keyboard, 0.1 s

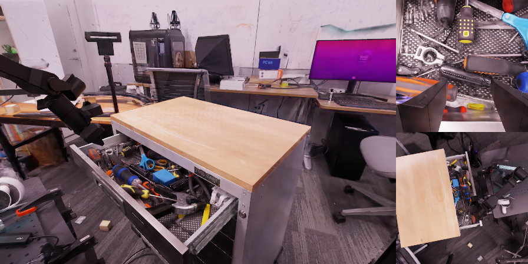R -354 311 611, 32 88 34, 74 -1 -67, 42. Camera 292, 0 41 91, 100 1 0

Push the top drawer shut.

> a16 f1 s16 k1 j1
